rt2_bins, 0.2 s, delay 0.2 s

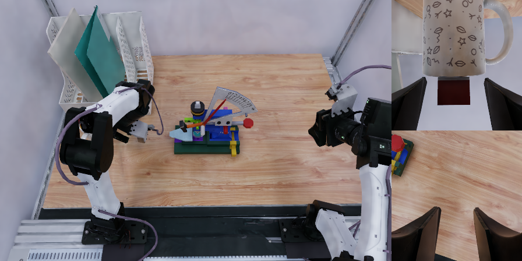R 228 -300 241, 78 26 -57, 34 -94 4, 40. L 334 372 130, 10 68 -73, -99 16 1, 68. Camera -200 51 920, 53 0 -85, -1 -100 -1

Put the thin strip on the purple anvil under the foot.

0 128 128 128 128 128 128 130 128 128 128 128 128 128 47
